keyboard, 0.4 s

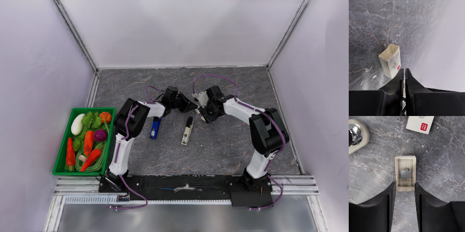R 157 921 499, -28 91 30, 71 -1 71, 27. L 87 921 586, 75 50 44, 43 -87 25, 0. Camera 963, -3 87 49, 100 3 0

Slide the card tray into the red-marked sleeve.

R> a1 w1 x2
